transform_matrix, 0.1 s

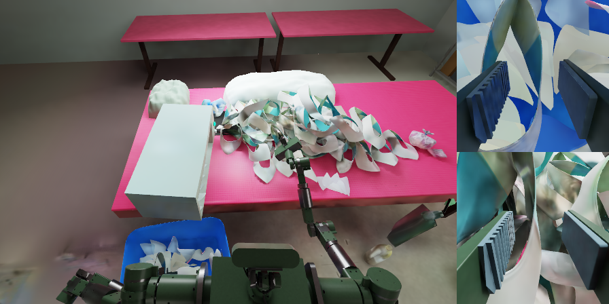R 829 -251 166, 94 -11 -34, 15 -75 65, 38. L 156 450 -170, 55 26 -80, 24 -96 -15, 40. Camera -101 76 1132, 65 2 -76, 2 -100 -1
right matrix: 0.321 0.150 0.935 0.829 0.655 -0.748 -0.105 -0.251 0.684 0.647 -0.339 0.166; gripper: 0.038
left matrix: 0.805 0.235 0.545 0.156 0.105 -0.960 0.259 0.450 0.584 -0.151 -0.797 -0.170; gripper: 0.040

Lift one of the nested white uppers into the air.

right matrix: 0.321 0.150 0.935 0.829 0.656 -0.747 -0.105 -0.251 0.683 0.647 -0.338 0.166; gripper: 0.036
left matrix: 0.804 0.236 0.546 0.156 0.106 -0.960 0.259 0.449 0.585 -0.150 -0.797 -0.170
